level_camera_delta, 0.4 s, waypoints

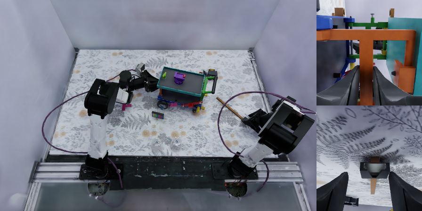R 457 912 444, -16 97 20, -77 1 -64, 48. L 11 819 613, 95 0 32, 0 -100 0, 14. Camera 937, -1 86 50, 100 1 0

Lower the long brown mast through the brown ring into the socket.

R494511494498500501499 L501500498500501500486
